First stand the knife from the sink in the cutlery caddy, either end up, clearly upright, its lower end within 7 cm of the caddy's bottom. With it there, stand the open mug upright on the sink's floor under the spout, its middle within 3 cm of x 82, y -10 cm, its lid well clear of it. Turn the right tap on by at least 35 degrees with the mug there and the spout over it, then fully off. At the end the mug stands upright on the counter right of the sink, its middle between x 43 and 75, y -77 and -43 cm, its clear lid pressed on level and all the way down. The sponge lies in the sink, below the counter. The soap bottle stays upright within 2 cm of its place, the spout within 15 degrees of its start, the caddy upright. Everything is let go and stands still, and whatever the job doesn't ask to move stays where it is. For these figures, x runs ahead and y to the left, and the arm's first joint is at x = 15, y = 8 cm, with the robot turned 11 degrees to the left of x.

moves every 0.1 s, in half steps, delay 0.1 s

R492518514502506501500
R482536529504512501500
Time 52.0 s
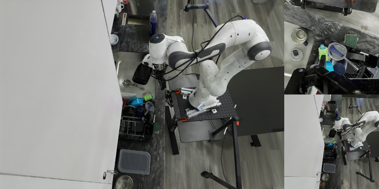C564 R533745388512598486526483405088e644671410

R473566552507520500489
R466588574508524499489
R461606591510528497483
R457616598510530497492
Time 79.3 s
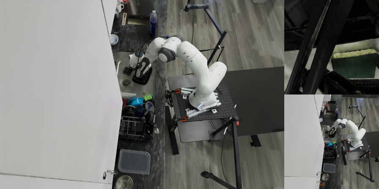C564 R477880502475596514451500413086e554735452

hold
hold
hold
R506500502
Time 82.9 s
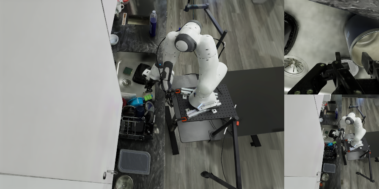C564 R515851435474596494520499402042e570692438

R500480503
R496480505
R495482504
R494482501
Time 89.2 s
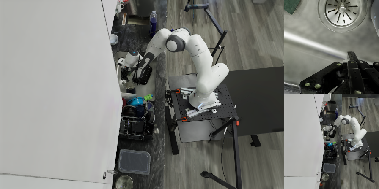C564 R460853465466594492533504406000e563716454

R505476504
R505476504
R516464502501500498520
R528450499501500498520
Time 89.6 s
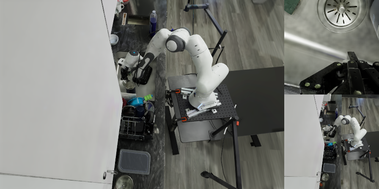C564 R460853465466594492533504406001e563715454

R550448491496502495531
R569452485490500490522
R585464482484500485521
R589476483479498481513
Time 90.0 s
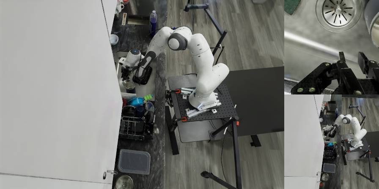C564 R464849463467594490534502406032e566712454

R577482486482496484508
R563484488485496486500
R541484489490496490500
R527482491493498492500
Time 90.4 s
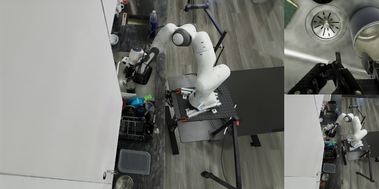C564 R473849462473595483534493406042e572709458

R518480493496498495500
R514480495
R515480497
R516480499
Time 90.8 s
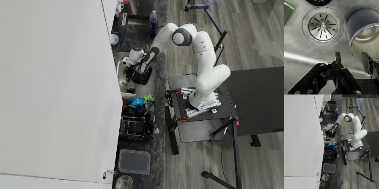C564 R474849461475595481534491406042e572709458

R514480501
R510484503
R507492500
hold
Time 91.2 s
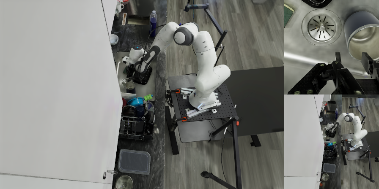C564 R476847461476595481534490407042e574707458

R500504497
R497504498
R494504501
R494502501
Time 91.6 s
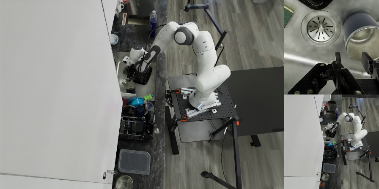C564 R476846461477595481535490407042e574706458

R494502501
R494502501
R494502501
R496502502
R496502502
R496502502
R496502502
R496502502
R496502502
R496504502
R497504500
R497504500
R497504500
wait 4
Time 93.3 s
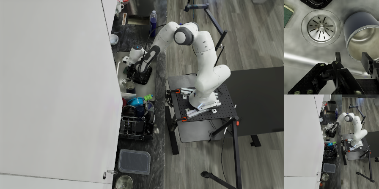C564 R476847461476595480534489407042e574707458

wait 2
R500514497
R499528494
R498548493
R496564492
R496568495
R495566496
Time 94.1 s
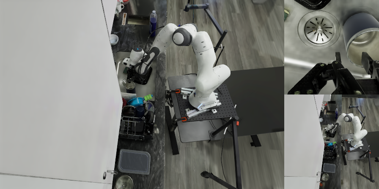C564 R476852459476595480534489407042e572711459

R497554500
R498544503
R498528506503498500460
R497516508503498500460
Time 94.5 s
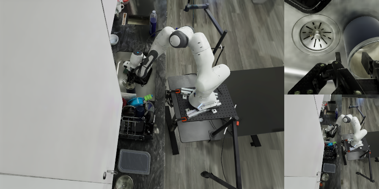C564 R476860458476595479534488407040e569716460

R498508509504498498461
R500504507504498498471
R502502507504498498480
R504504505504498498490
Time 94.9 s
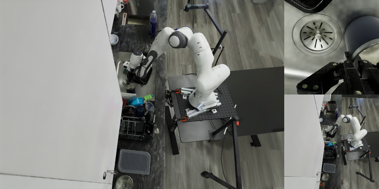C564 R475861458475595479534488407009e569717460

R503504502504498498493
R505504504504500498493
R505504504502500497493
R506504502
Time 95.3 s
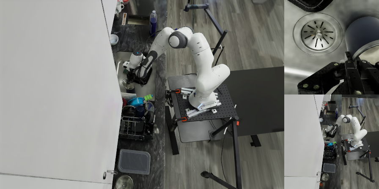C564 R475861458475595479535489407007e568717460

R506504502
R508504503
R508504503
R505484504
R504466505
R495440509503502500493
R487416513
R463414525509502505493
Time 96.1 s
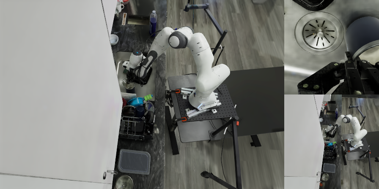C564 R474859459475595481536490407007e568717459

R441422531511502509493
R422450539514504511493
R409478543515504514493
R416512541513506513493
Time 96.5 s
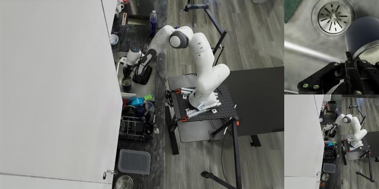C564 R465851465470594486537498407007e567714457

R419540536508506509493
R438550528504506505493
R452548523501506506493
R467534517499504504493
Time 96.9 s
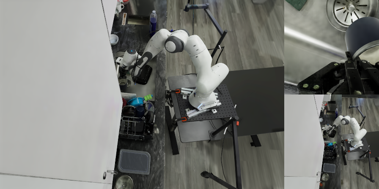C564 R456856469467594491536504407007e561720455

R476520515499504504493
R481508511
R500500500500500500493
R500500500
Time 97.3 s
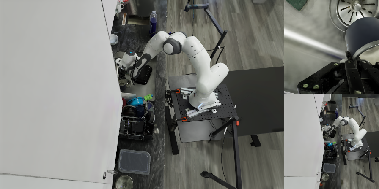C564 R454860470467594492536504407007e560725455

hold
hold
R501500498500500500519
R501500498500500500519
R501500498500500500518
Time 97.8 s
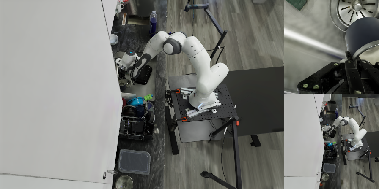C564 R454860470467594492536504407012e559725455

R500500500500500500509
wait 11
R508482503
R515464504499502502500
R523436515499502504505
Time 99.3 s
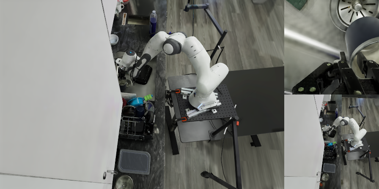C564 R454860470467594492536505407026e560725455

R536412525499502504505
R541398549502502504509
R544394571508500503505
R542394590512498501507
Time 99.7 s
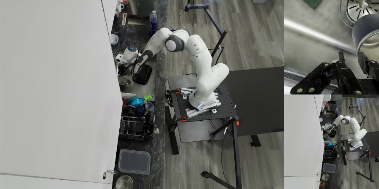C564 R455850478463593495534508406033e564719457

R541398597514496501500
R533400596514494501505
R525400595516494502500
R502402592519490505505
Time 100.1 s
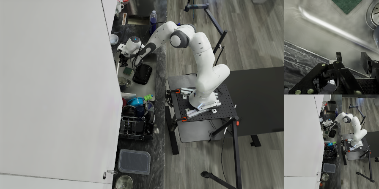C564 R458835495460591504533518408040e570712458

R479402590521486506500
R453408580523482510508
R434414573524480511505
R432430559521480511505
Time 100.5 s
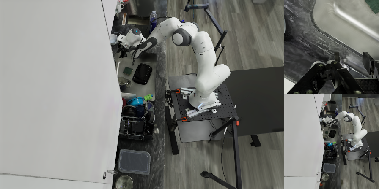C564 R455822509455589512536530412045e573708458

R433446552518482509500
R445470539512486507500
R455484529509488505500
R469498517504492501500
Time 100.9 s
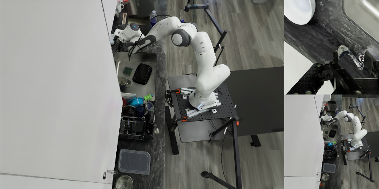C564 R446810518448583518541543420050e572710459

R480504507
R487506500
R491506498
R494506498
